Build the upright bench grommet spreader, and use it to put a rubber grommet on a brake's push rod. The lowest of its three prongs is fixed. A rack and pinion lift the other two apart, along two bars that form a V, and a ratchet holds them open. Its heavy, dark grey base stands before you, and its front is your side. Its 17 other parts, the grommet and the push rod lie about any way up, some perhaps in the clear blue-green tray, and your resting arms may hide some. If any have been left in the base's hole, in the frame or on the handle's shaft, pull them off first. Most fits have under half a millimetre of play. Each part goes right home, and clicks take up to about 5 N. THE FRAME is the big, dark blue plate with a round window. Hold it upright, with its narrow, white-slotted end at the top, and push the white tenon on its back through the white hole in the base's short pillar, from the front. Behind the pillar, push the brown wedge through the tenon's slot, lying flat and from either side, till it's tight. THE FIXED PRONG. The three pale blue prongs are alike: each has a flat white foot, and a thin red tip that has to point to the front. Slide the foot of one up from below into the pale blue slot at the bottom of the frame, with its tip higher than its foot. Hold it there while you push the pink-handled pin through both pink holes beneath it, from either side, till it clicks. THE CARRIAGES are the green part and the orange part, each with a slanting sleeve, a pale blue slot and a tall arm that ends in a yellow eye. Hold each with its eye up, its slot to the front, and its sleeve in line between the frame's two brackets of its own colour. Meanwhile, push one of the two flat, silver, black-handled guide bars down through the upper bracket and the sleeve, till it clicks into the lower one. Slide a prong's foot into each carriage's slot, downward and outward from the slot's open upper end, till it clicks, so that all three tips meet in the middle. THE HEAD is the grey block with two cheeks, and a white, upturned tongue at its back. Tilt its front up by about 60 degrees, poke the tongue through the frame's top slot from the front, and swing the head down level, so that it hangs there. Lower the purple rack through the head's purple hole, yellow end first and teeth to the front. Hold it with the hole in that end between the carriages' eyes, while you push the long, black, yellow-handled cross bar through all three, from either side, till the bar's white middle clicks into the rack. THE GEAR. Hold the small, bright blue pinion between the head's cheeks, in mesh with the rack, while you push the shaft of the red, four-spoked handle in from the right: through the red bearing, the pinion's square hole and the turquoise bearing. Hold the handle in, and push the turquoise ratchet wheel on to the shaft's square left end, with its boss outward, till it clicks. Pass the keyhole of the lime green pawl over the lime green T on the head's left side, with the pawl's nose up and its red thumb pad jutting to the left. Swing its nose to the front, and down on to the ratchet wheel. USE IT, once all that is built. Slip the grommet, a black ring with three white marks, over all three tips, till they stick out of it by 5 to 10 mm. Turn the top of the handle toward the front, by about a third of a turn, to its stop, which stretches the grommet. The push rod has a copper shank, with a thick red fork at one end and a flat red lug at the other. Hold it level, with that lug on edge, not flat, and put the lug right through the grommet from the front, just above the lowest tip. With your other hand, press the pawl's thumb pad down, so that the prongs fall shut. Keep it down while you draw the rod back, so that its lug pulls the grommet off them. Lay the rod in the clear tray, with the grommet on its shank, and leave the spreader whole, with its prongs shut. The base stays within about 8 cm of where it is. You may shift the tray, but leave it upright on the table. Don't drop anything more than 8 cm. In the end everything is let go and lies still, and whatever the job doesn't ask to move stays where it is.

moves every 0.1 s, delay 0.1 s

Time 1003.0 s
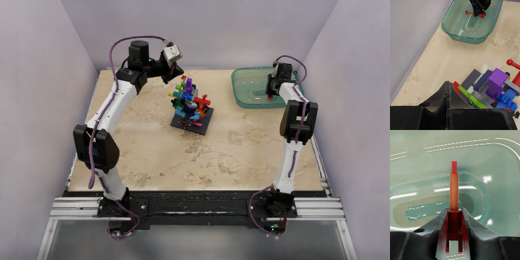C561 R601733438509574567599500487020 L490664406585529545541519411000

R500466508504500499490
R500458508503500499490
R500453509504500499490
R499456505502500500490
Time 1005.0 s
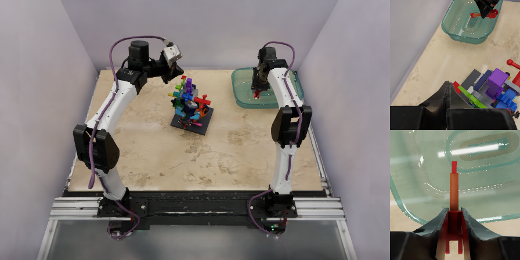C561 R573710419506588546599500486020 L490664406585529545541519411000

R465495472498503497490
R472496477499503497490
R473496476500503497490
R474498475500504497490
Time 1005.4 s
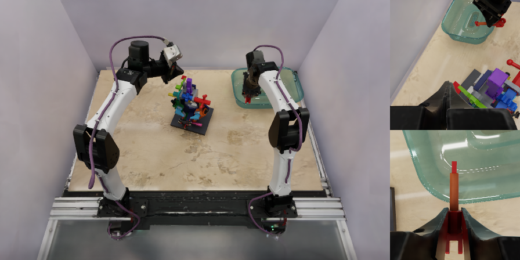C561 R562708410507590544599499486020 L490663406585529545541519411000

R480500478500504497490
R476498477501503497490
R476499474502503497490
R477500473502504496490
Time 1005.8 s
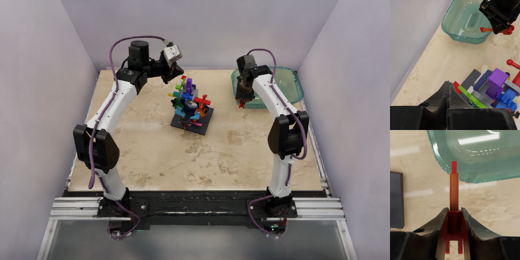C561 R555707401509590542599498484020 L490663406585529545541519411000

R475500471503503497490
R475499472504504497490
R478501473504504497490
R478501473505504497490
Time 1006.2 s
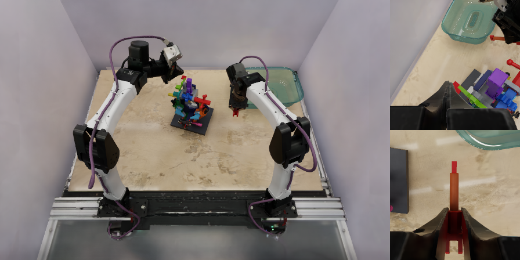C561 R547706390511590542599496484020 L490663406585529545541519411000

R478502472506504497490
R482504475506504497490
R481503475508504498490
R481504475509505499490
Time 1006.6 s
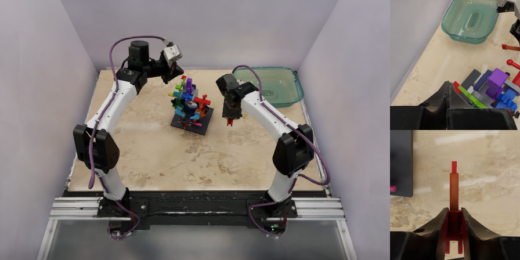C561 R540705378512589543598495483020 L490663406585529545541519411000

R486504484508505499490
R483504482509505499490
R482505481510505499490
R486508484508504499490
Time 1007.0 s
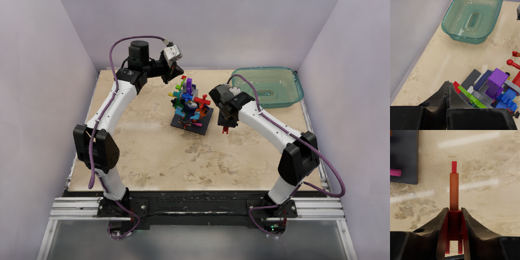C561 R535705369513587548598496481020 L490663406585529545541519411000

R481507481509504500490
R479505483511506502490
R478507480512506502490
R468506480513505504490
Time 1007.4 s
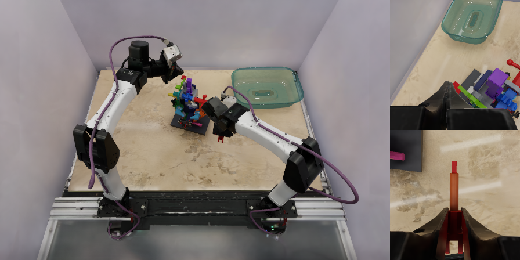C561 R529707360512585552598498480020 L490663406585529545541519411000

R464505486514507505490
R460504490515508506490
R472505496512508504490
R470508500510508504490
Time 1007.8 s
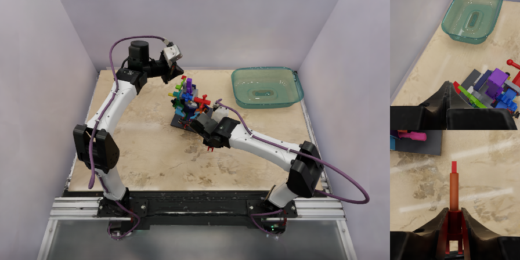C561 R518706351507580560597507479020 L490663406585529545541519411000

R466510504509508504490
R456511504510507504490
R461507504509505503490
R460505506509505505490
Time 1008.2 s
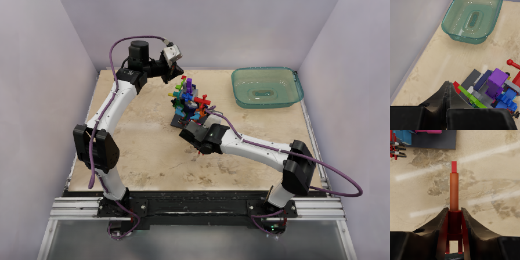C561 R509708349506577563596514475020 L490663406585529545541519411000

R460505508509506505490
R458506507509506505490
R457509505508505504490
R463511505507504503490
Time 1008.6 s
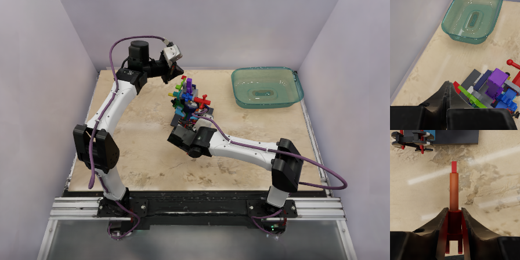C561 R498707348503575566594521472020 L490663406585529545541519411000

R469510507507504502490
R473510507507503501490
R477510508506503500490
R480511509506502499490
